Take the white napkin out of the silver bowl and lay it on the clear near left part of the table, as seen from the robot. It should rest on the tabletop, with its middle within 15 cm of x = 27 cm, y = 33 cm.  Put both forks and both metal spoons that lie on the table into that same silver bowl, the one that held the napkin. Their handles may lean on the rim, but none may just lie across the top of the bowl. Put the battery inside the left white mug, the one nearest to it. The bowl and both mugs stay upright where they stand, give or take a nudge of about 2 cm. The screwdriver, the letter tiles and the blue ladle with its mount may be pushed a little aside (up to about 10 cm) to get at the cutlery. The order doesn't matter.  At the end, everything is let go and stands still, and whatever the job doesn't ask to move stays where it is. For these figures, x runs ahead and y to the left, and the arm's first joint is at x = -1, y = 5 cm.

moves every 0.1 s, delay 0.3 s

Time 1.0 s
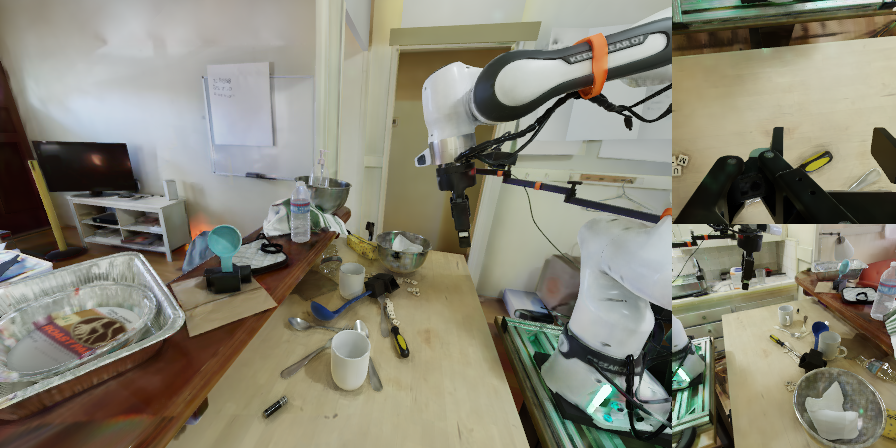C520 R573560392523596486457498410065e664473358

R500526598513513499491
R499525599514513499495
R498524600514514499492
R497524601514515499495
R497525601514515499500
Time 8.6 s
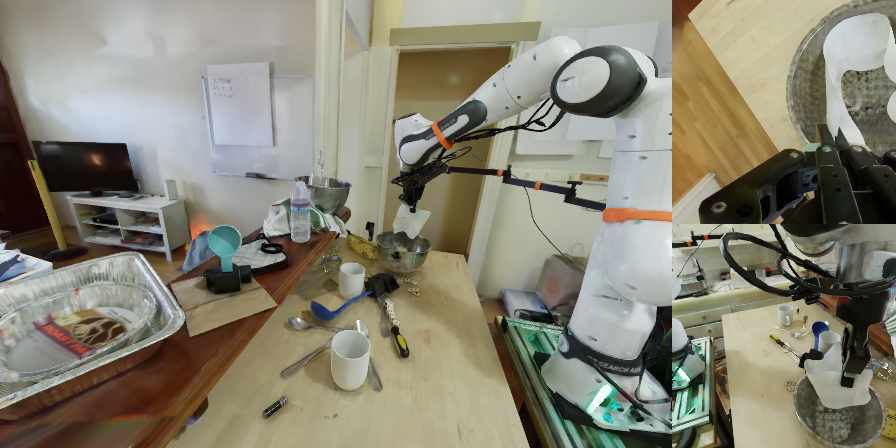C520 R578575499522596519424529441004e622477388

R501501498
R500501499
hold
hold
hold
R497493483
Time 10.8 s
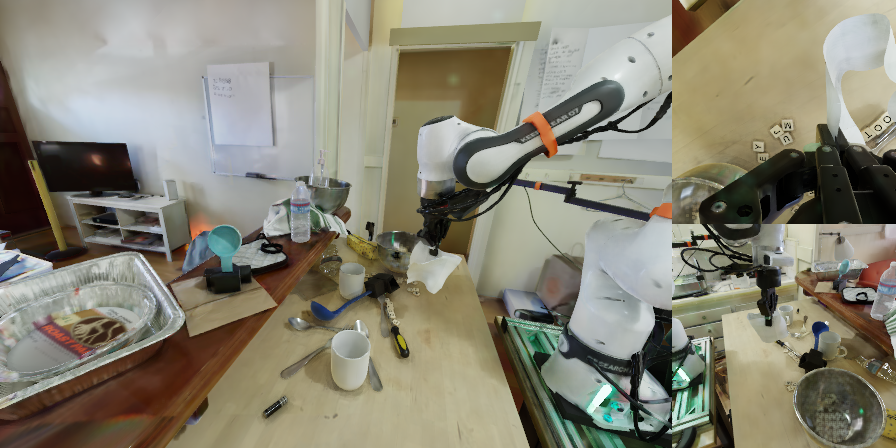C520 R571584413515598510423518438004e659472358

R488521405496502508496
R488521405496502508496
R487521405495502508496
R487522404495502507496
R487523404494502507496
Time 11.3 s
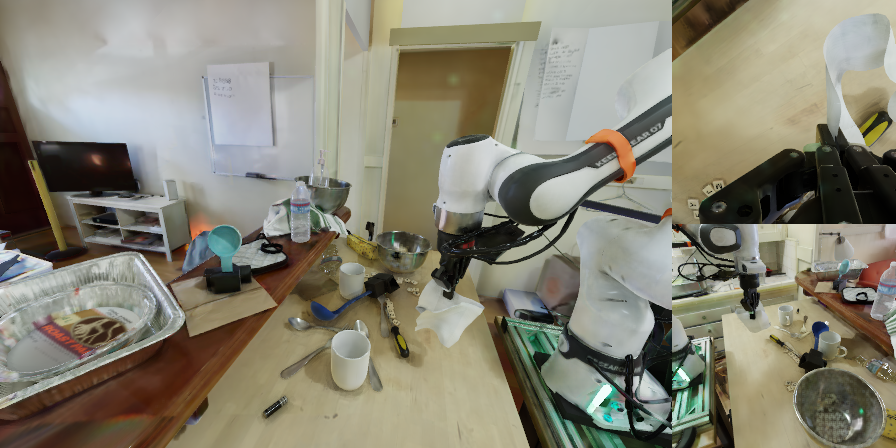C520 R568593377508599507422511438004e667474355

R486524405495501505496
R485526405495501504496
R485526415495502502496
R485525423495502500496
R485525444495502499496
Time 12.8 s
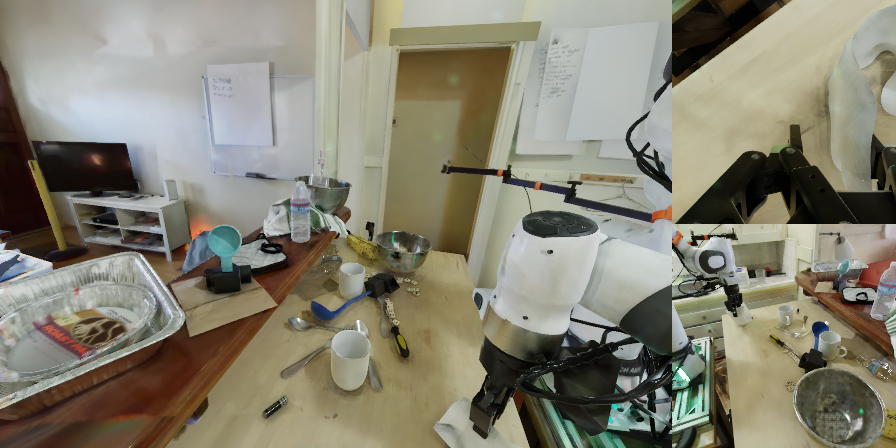C520 R564612325499600502422501438050e648470354

R500501498
hold
hold
hold
R501499502
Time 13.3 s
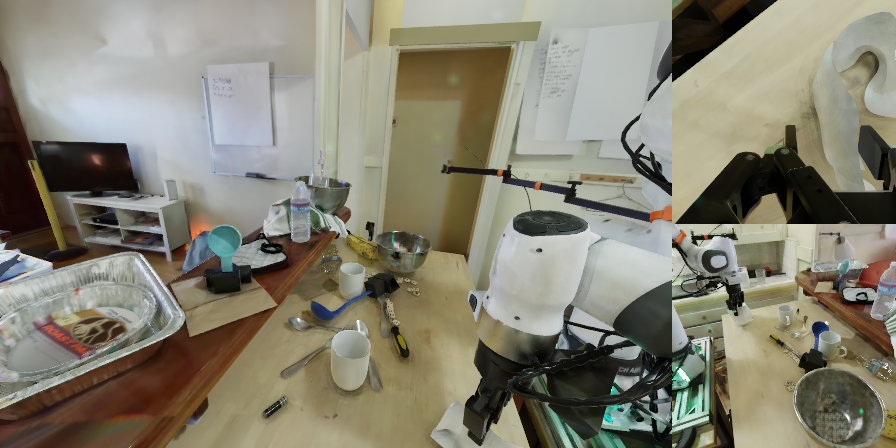C520 R562612323500600500420500439050e646470354

R501499502
R501499502
R501499502
R501499502
R501499502
R501499502
R501499502
R501500502
R501500502
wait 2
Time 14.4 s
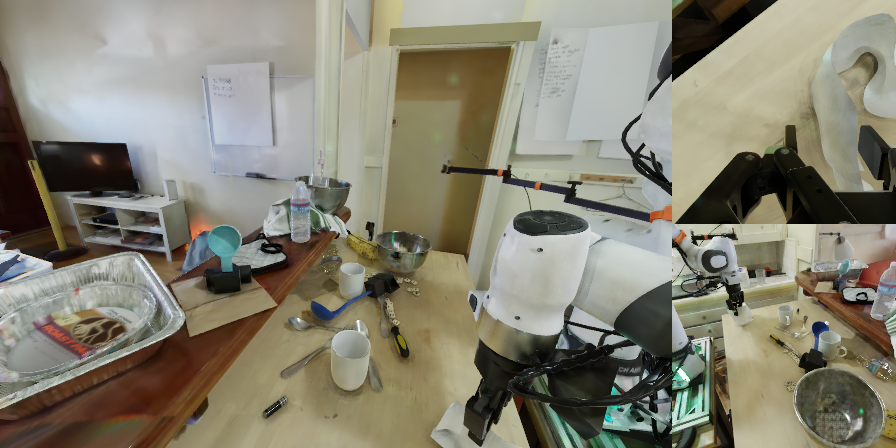C520 R562612323499600500421499439050e646470354

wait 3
R500481500
R500462500
R501440500
R501424499500501500500
R492427500500505501500
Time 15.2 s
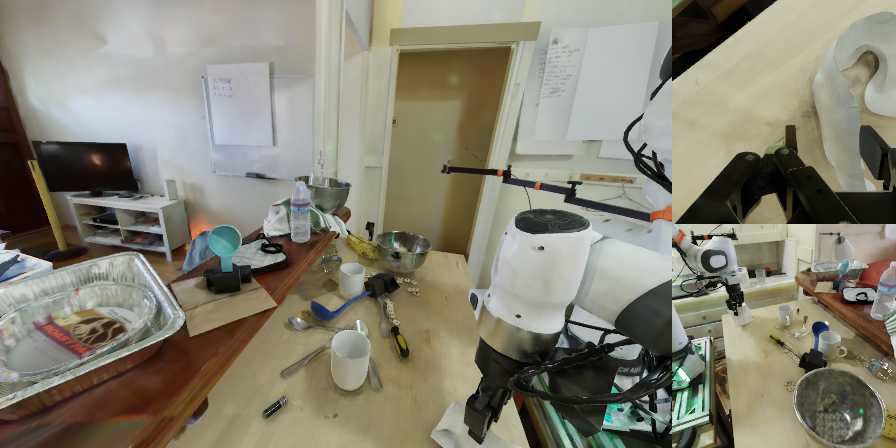C520 R562610324499600500421499439050e651471354

R483438502500508501500
R459458510499519503500
R436475517498529503500
R417490524497537503500
R403500525497541504500
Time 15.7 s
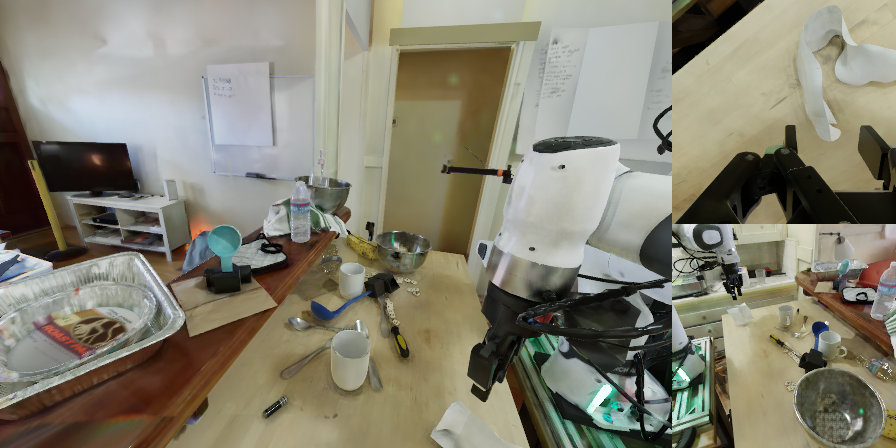C520 R556587325493600499418494444050e662473355

R396510523495542504500
R393516519493543504500
R392520517491543504500
R391522516490543505500
R392527516489543505500
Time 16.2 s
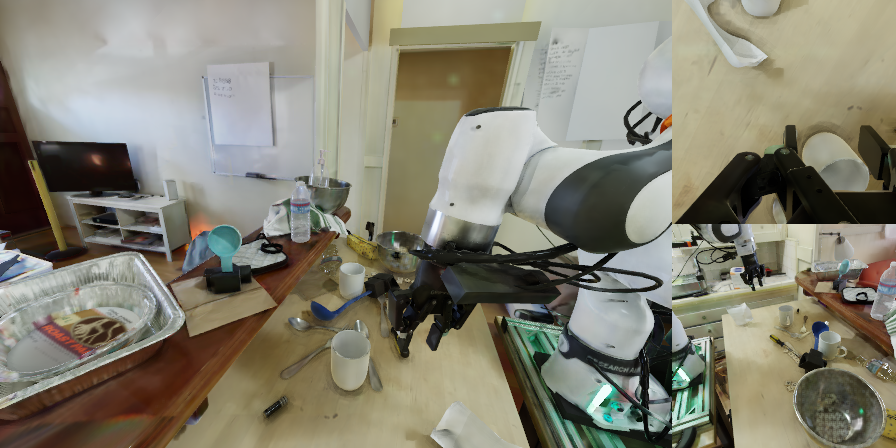C520 R527582336483599500402483488050e646471354

R392533515488543506500
R403546513487541506500
R414558512486540505500
R440574507487534504500
R462584501490528503500
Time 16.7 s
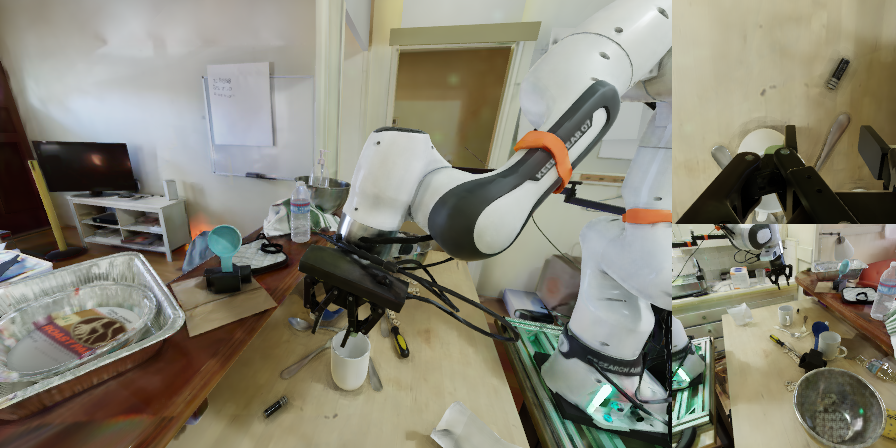C520 R492588345473596499412475540050e616475362

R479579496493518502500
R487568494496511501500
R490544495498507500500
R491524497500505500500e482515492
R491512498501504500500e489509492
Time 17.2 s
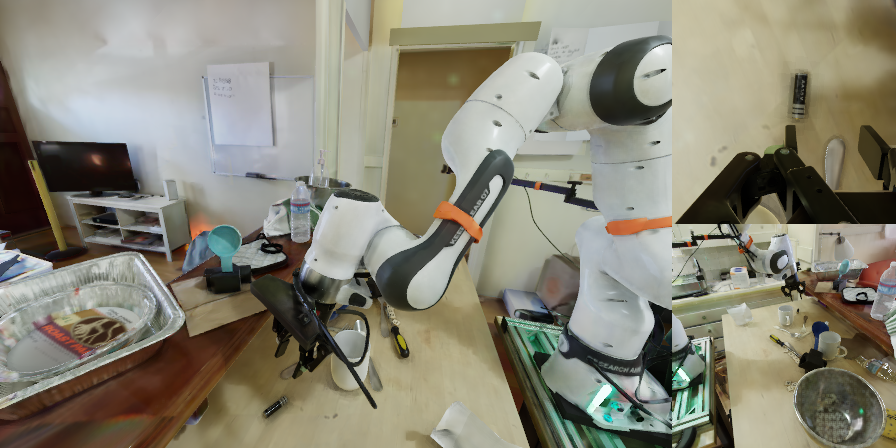C520 R479613347468595496429479567050e595485368

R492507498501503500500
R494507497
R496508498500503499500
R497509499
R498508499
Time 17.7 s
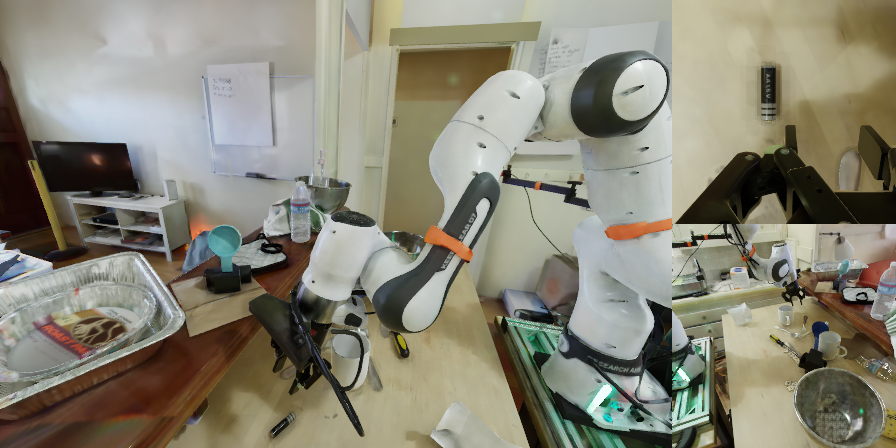C520 R478617347467594497431478569050e590489367

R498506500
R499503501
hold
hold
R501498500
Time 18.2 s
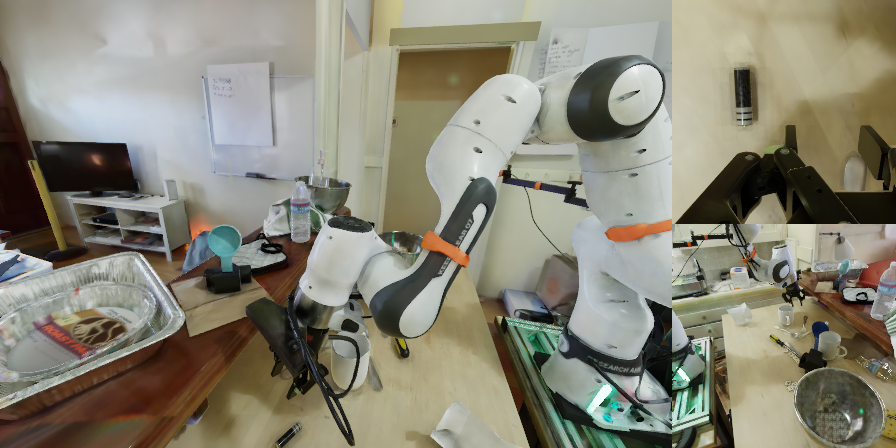C520 R477620346468595497432479571050e588490366

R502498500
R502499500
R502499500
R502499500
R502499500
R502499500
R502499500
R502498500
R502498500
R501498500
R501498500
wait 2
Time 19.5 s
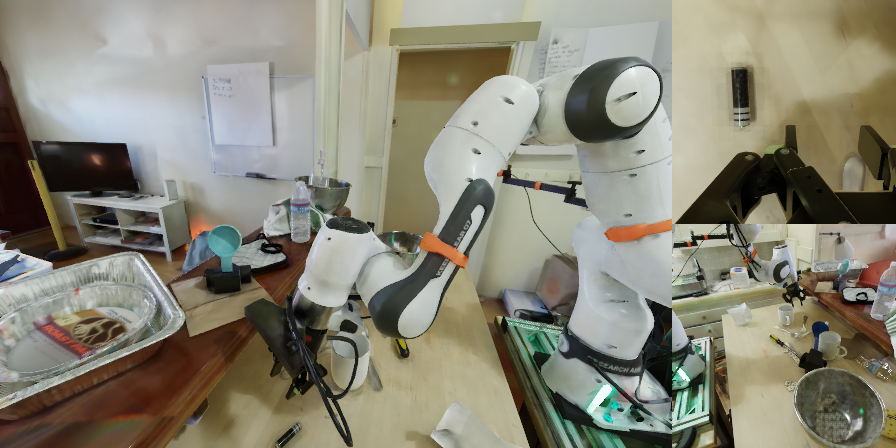C520 R477620347468595498432479570050e588490366

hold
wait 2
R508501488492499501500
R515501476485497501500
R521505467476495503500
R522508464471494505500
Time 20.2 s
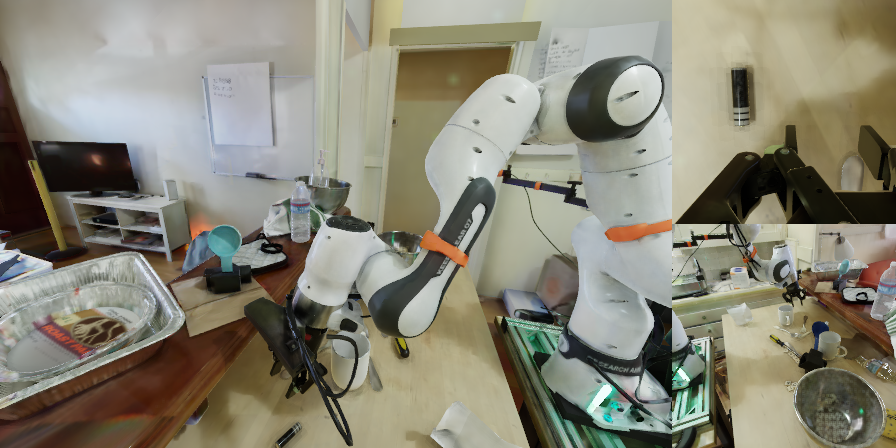C520 R477619346468595497432479571050e589490369

R516517475476495506500
R507526485482497506500
R498528492489499505500
R494526493493500505500
R491519494495501504478
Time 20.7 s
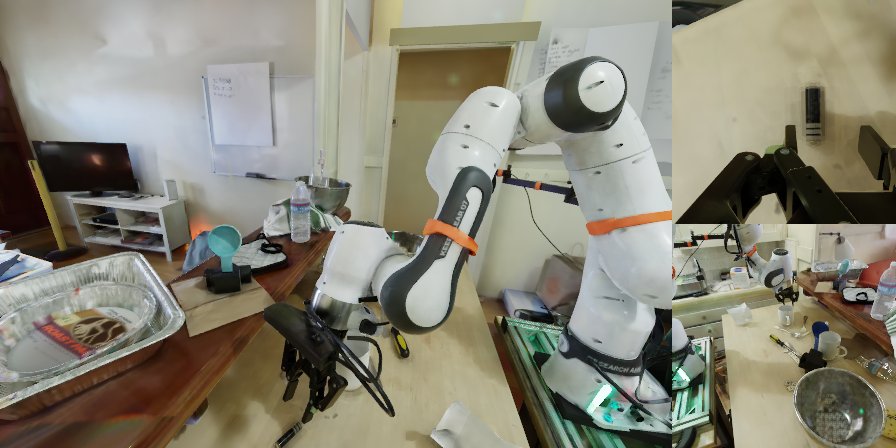C520 R486622334469590470428498569050e589492380

R490514497497501504478
R489510499498501504482
R488508501499501504492
R488508502499501504500
R488508502499501504500
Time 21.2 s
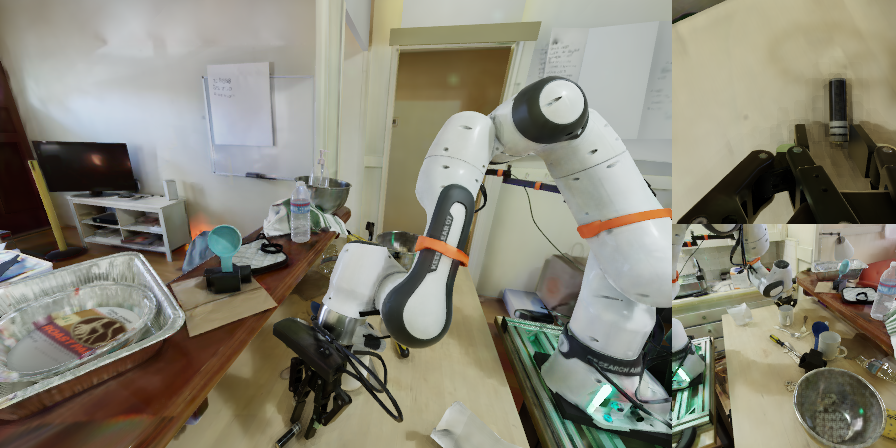C520 R488629332469589465428502569028e586498387

R487509503499501504500
R487509503500501504500
R487508504500501504500
R487507504500501504500
R487505504500501504500
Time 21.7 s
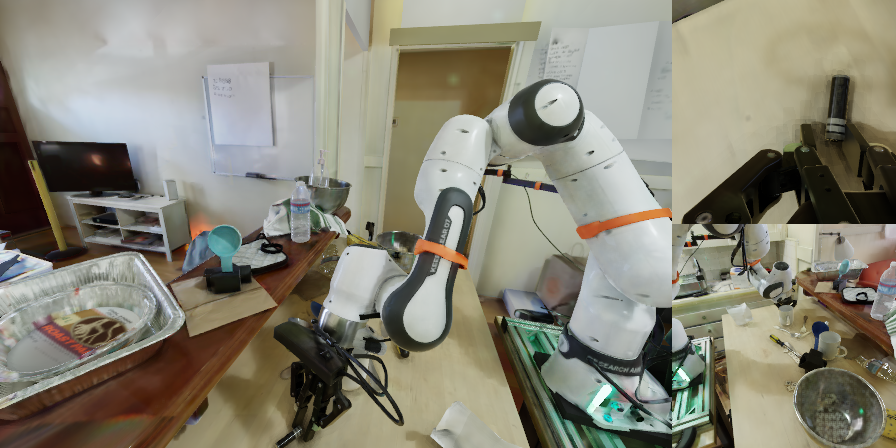C520 R488630332469588465428502569028e585499387

R487505504500501504500
R487505504500501504500
R489505503500501503500
R493505502
R497505501
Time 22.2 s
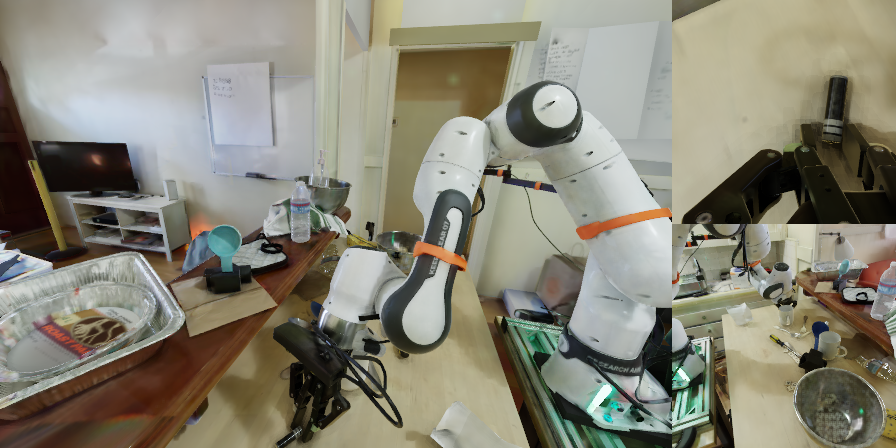C520 R486631332467588465428501569028e584499387

R500505501
R502505501
R503505501
R503505501
R503502501500499500472
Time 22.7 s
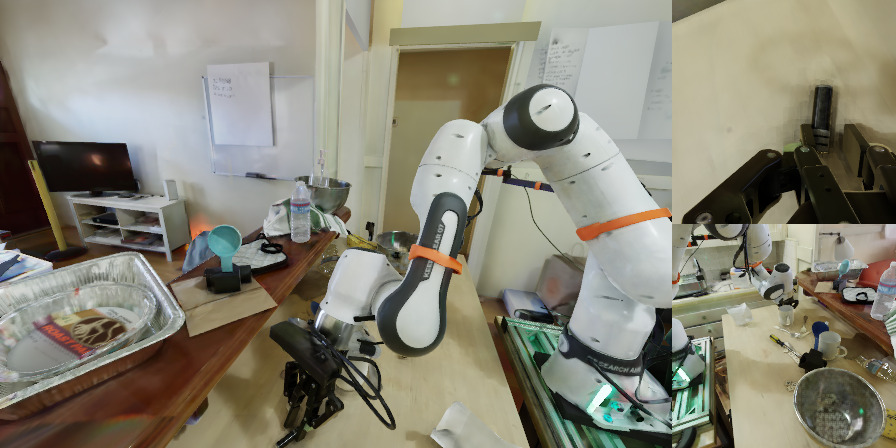C520 R484631332465587465428499570028e583501386

R503500501500499500472
R503500501500500499476
R503501502500500499486
R503499502500500499487
R503497502500500499487
R503490502500500499487
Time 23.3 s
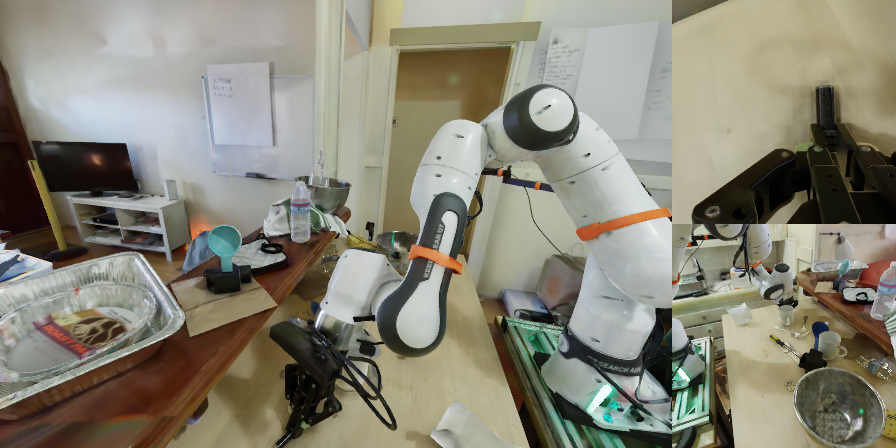C520 R484631332465587465428499569014e584500386

R503482502
R508465507502500496490
R513448511505500493490
R530434528514500485490
R546426543522500479490
R561425557528502474490
R570428568533503472490
R570437569532503475490
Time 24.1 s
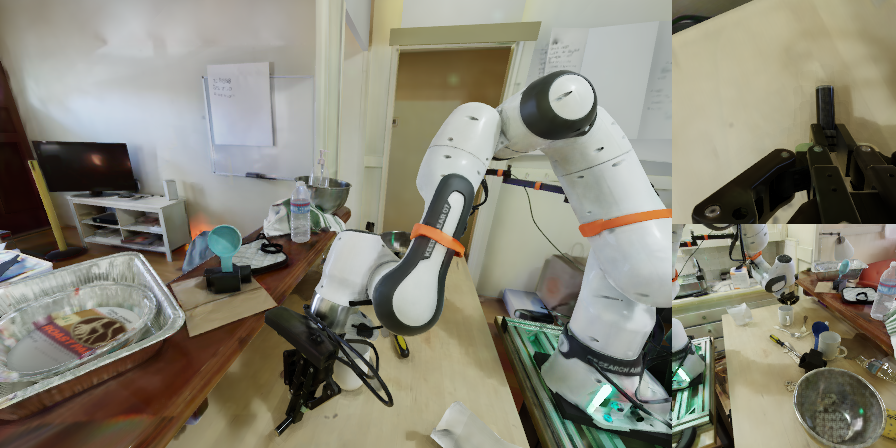C520 R486619336474592470426501567014e591492382

R565445566529504478490
R551466552520504485490
R539484540514504491490
R527496526509503495490
R522501518507503496490
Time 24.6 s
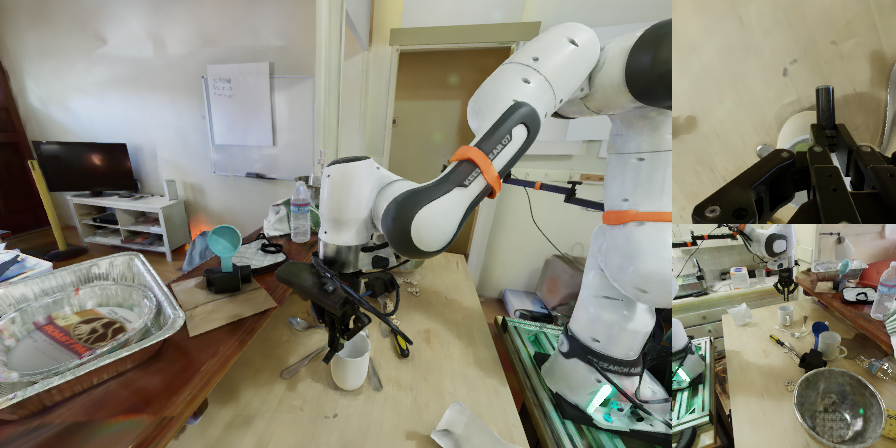C520 R505598356501600500426501567014e609477370

R519501514506502496490
R516498512506502497490
R515497511506502497490
R515497511506502497490
R513497510505502498490
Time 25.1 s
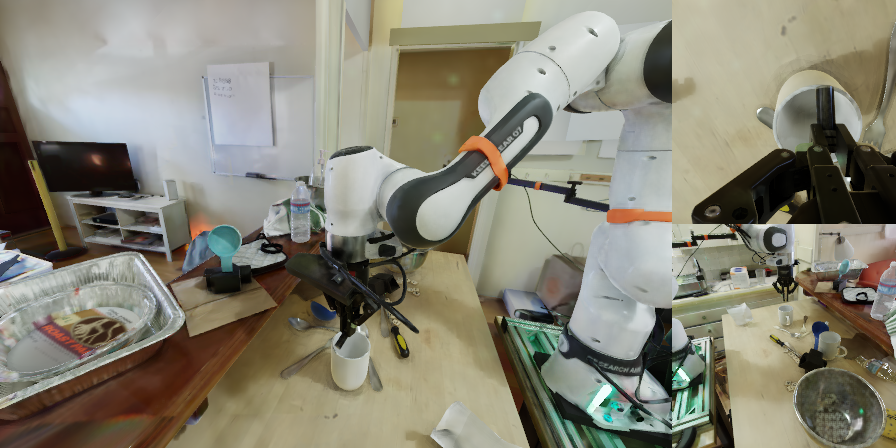C520 R508597360504600502426501568014e612476368

R510496507503502499490
R506497504
R503498503
hold
hold
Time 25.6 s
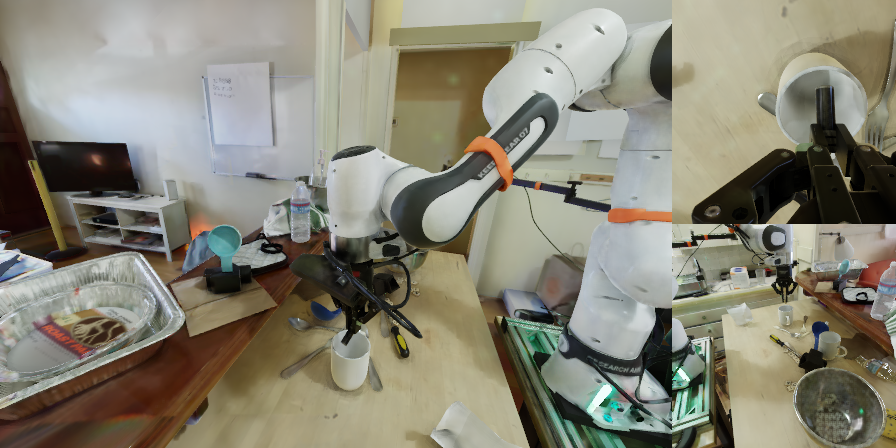C520 R512597362506600507428500569014e614475367

R498502499
R498501498
R498501497
R498501497
R498501497
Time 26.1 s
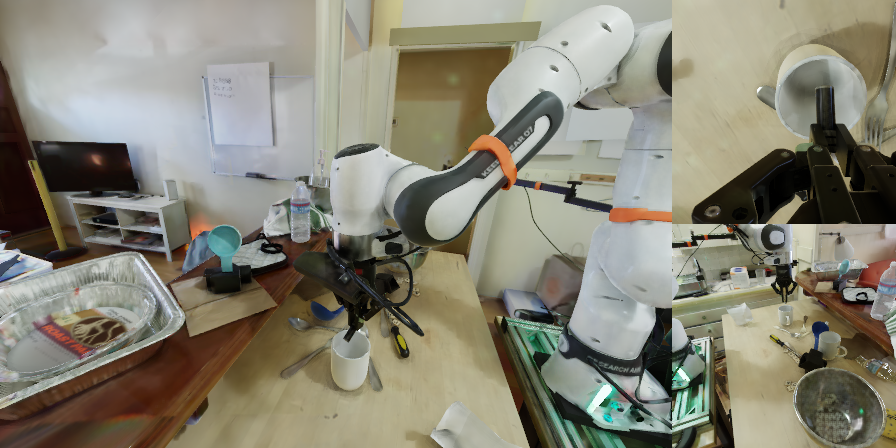C520 R513596363506599508428499570014e615475367

R498501498
R498501499
R498502499
R498501499
R498501499
R497500499
R497500499
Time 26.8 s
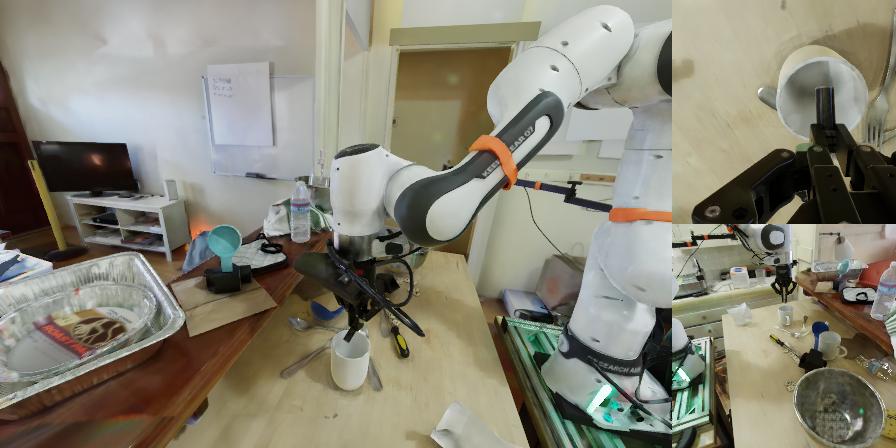C520 R513597363507599508428500569014e615475367

R497499499
R497499499
R498500499
hold
hold
hold
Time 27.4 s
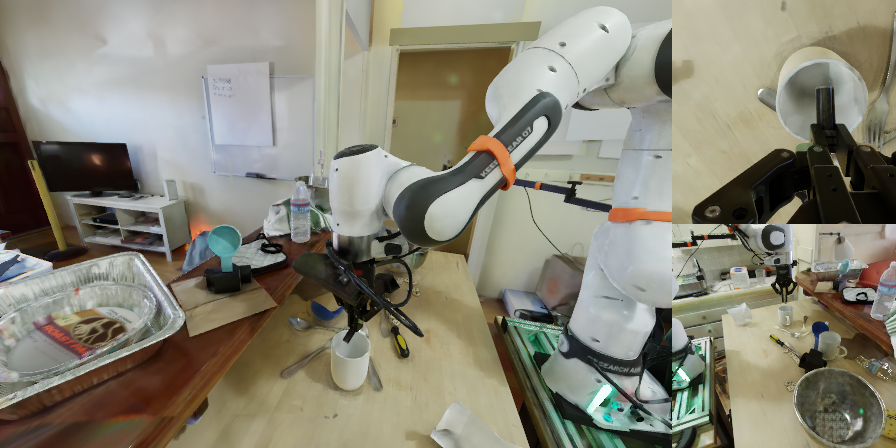C520 R512597363507600507428500569014e613475367

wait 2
R498510499
R496521498
R497535499
R498545500
R500546501
R501543502
R501534503
R501527503503501501490
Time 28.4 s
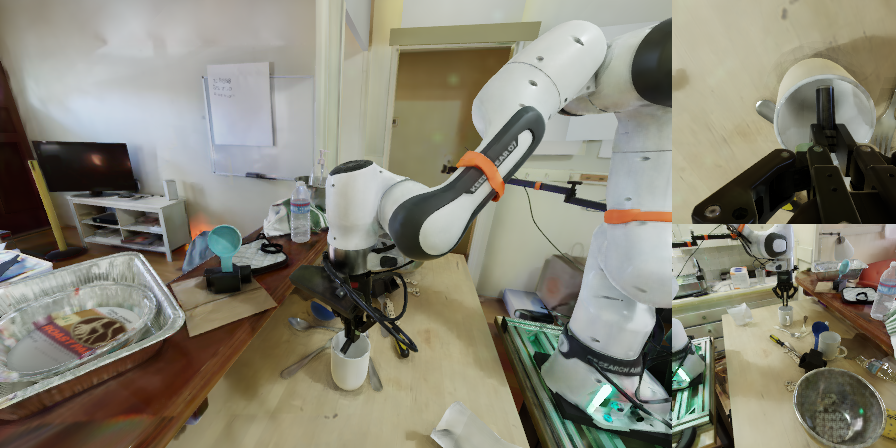C520 R511606361507600505427501569014e609478371

R502516503503501501514
R502508503503501501510
R502503504503501501510
R502502504504501502500
R502502504504501502500
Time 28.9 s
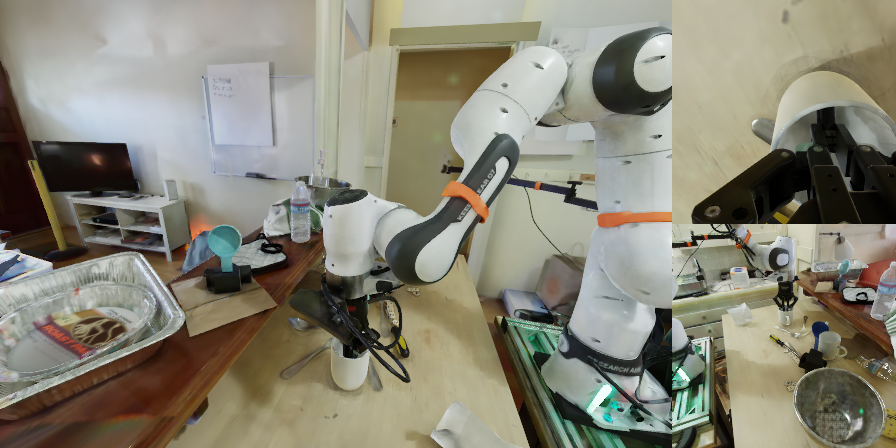C520 R511616361508600504427503569022e603481374

R502502504504501501500
R503502504503501501500
R503501503
R503500503
R503498502
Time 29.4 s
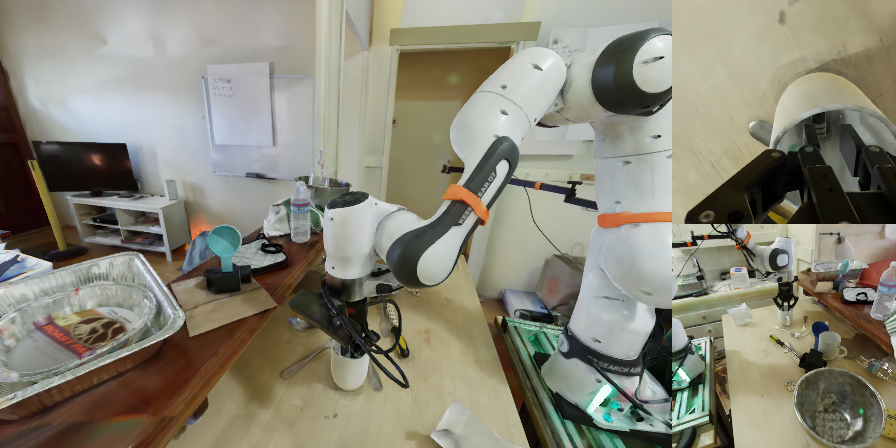C520 R511616361507600506428501569023e602481374

R502497501
R501497501
R501498500
hold
hold
